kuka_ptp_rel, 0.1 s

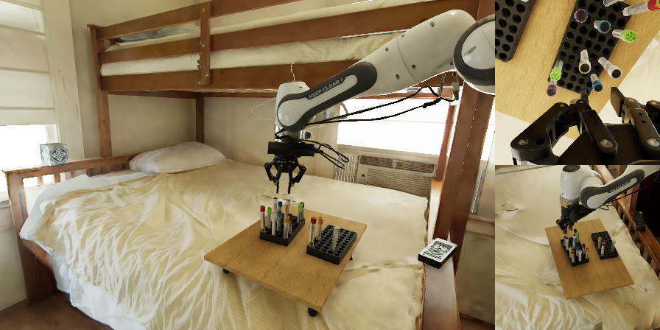R joints -14 32 9 -84 -10 120 49, 718 -95 343, 6 -6 -100, 77 64 1, 34. Camera 194 599 617, 69 -69 -22, -70 -71 3

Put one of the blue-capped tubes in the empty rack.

PTP_REL {A1 -0.01, A2 -0.09, A3 0.03, A4 -0.16, A5 -0.01, A6 0.08, A7 0.02}
